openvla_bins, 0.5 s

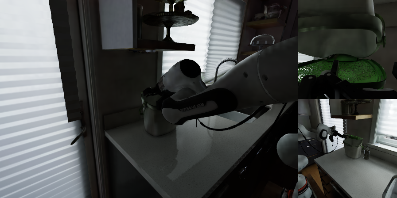R 30 -21 768, -29 22 93, -95 8 -31, 84. Camera 720, 2 -96 -29

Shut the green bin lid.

142 154 111 116 129 124 254
